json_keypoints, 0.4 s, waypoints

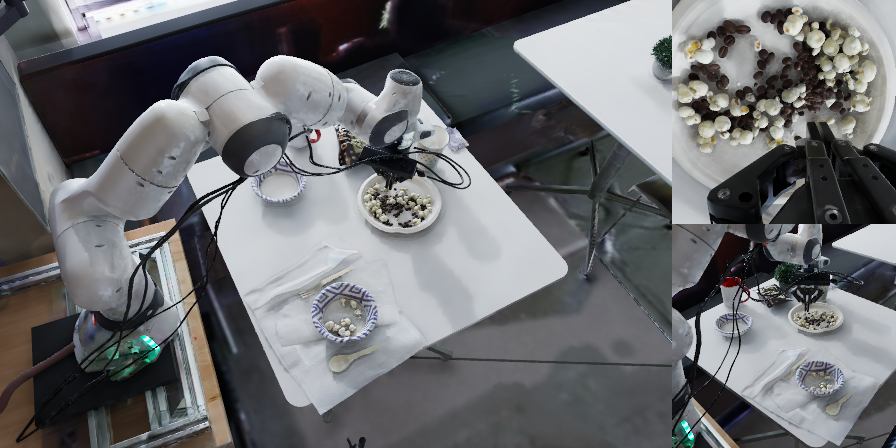R 670 176 44, -2 -3 -100, -72 69 0, 6. Camera 219 -604 1115, 21 54 -82, 93 -36 0
{"arm": {"points": [672.3, 179.4, 164.1, 679.2, 167.0, 44.2, 660.4, 185.1, 44.1]}}

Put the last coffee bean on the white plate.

{"arm": {"points": [679.0, 179.5, 150.7, 692.4, 166.5, 30.6, 663.5, 193.7, 30.9]}}
